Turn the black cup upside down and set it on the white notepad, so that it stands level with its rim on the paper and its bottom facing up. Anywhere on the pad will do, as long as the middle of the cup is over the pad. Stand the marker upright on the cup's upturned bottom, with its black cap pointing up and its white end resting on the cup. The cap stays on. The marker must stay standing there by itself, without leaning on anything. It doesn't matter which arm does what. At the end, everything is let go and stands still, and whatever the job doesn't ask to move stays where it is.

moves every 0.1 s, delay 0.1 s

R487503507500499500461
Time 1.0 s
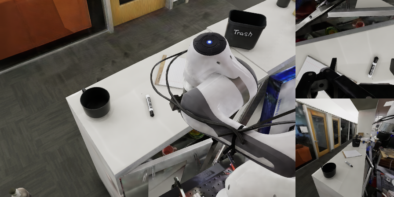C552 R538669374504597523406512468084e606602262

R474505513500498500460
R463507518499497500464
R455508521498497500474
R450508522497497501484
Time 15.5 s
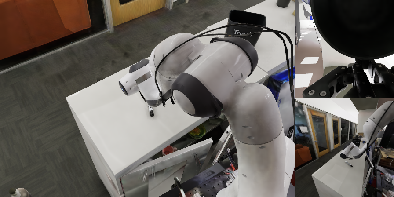C552 R544685465577498564436499577013e538603347

R494510512506512490490
R493510509504510493490
R491511507502507495490
R491511505501505497490
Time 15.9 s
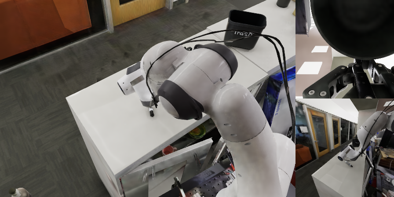C552 R545687467582489557443499582013e531612352

R491511503500504498490
R492511503500503498490
R492511502500503499490
R492511502500503499490
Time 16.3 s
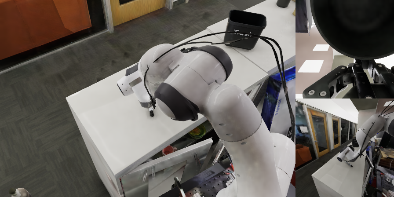C552 R545689468582487556444499583013e530614353

R492511502500503499490
R492510502500503499490
R492509502500503499490
R493507502499503499490
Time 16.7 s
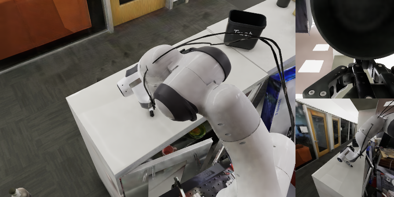C552 R545690468582487556444499583013e529615354

R493507502499503499490
R493506502499503499490
R492506502499503499490
R492506502499503499490
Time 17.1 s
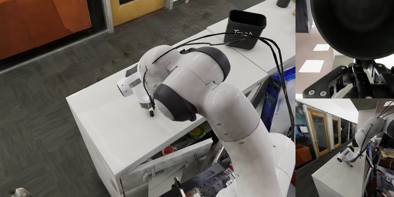C552 R545690468582487555444499583013e529616354

R493505502
R494505502
R496505501
R498506500
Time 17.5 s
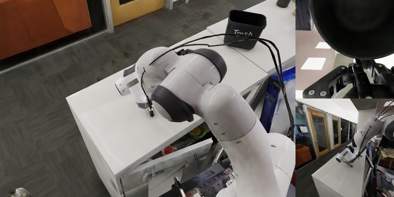C552 R544690468584485553447500585013e528619355

R499505500
R499505499
R499505499
R499505499
R499505499
R499505499
R499505499
R499505499
R499505499
R499503499500499501514
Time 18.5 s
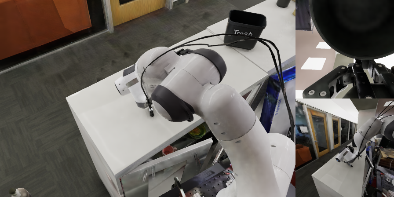C552 R543690469584486553447500585013e528619355

R499500499500499501513
R499500499500499501513
R501495500501499500505
R504494501497500506500
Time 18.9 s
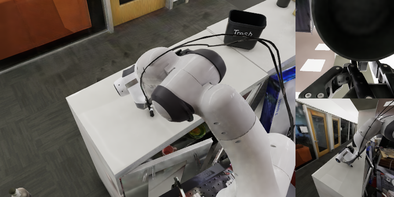C552 R542692468584487553446501584026e528619355

R505495502493500512500
R506495502489500518500
R507495501486500523500
R509495499484499524500
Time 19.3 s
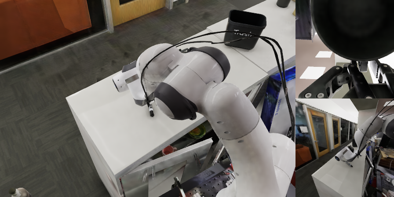C552 R542693469585498553447500585026e530616355

R511494496484499524500
R513492494484499524500
R513492493484499523500
R513492492484499523500
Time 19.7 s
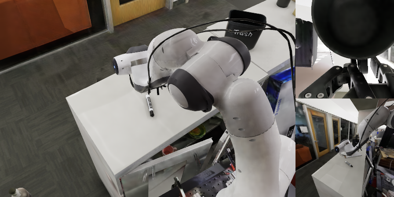C552 R542694471581528551447499585026e539606355

R513492491484499522500
R513492491485499522500
R513493491485499522500
R513493490485499522500
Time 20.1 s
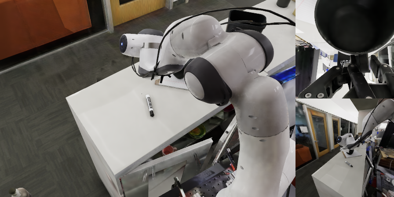C552 R542695472571554544448499585026e549599353

R513493490485499522500
R513493490485499521500
R512494489485498521500
R512495489485498521500
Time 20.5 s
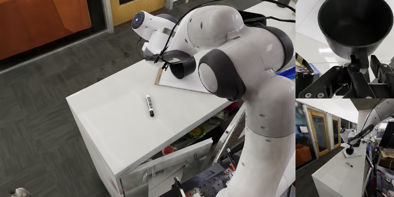C552 R543695472555576534448499586026e557595353

R511495490485498521500
R511495491486498521500
R510495492486498521500
R510495493486499521500
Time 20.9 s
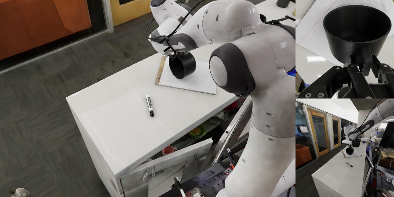C552 R543695471534591521448499585026e563593353

R509495494486499521500
R509495494486499521500
R509496493485499520500
R508498493484498520500
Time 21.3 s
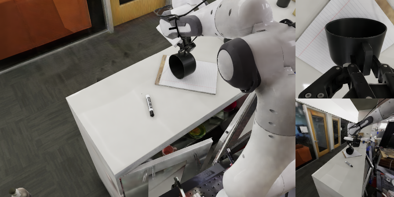C552 R544695471510599509448497585026e568594355

R507500495484498520500
R507501496484498520500
R507502498483498520500
R507502498483498520500
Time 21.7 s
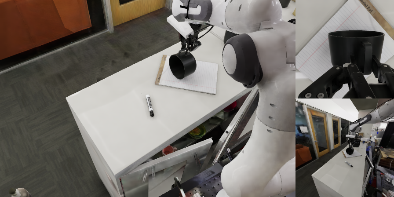C552 R544694470486599495448497585026e572596360

R506502499483498520500
R506502499484498521500
R505502499484498521500
R505502499488499514500
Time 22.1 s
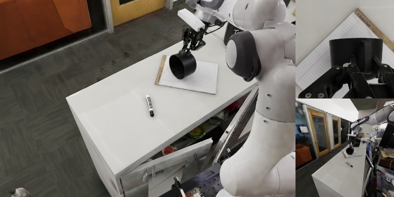C552 R545694470464591481448497585026e577602368

R505501499492499507500
R503500497495498501500
R501498494496498499500
R502497492497498498500
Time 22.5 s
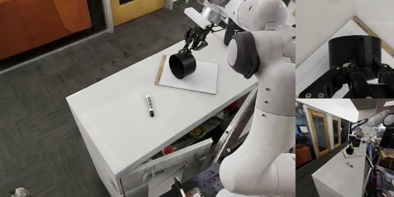C552 R545695472454585475448497585026e581607373

R505498492497499498500
R506500493497499497500
R506501495498500497500
R506502497499500497500
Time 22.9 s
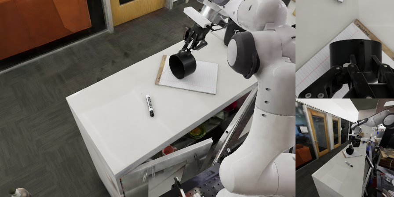C552 R545694471454584473447498585026e581607373

R504502498
R502502499
hold
hold
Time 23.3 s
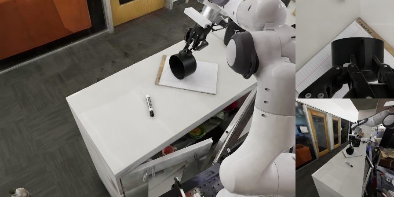C552 R546694470456585472447500585026e580607373

hold
hold
hold
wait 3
R500499500500500500474
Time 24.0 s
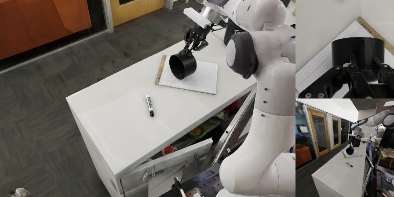C552 R546695470456585472447500585026e580607373

R500499500500500500474
R500499500500500500478
R500499500500500500487
R500499500500500500487
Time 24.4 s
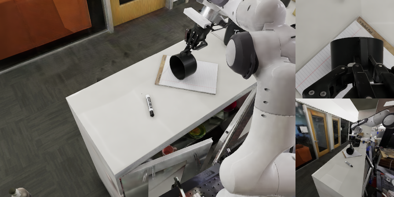C552 R546694470456586472447500585013e580607373

R500499500500500500487
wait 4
R500494500
R500489500
R497483497503499496490
R494479494506497491490
R489478490510495485490
R484480488513494482490
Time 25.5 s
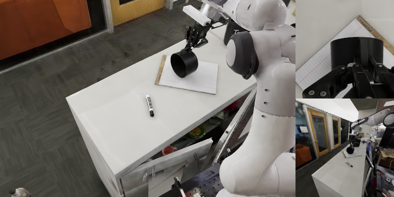C552 R546691471461588474445501584013e579605371

R483486484515493480490
R486491481516493480490
R491498479516493480490
R494502479516493481490
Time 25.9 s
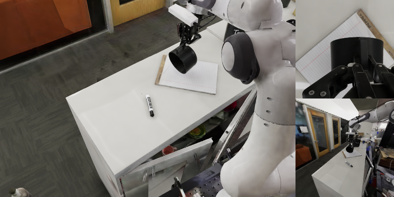C552 R540686470483597486439501580013e573598363

R496505478517493482490
R496507479517493482490
R497509478517493482490
R497511478518492483490
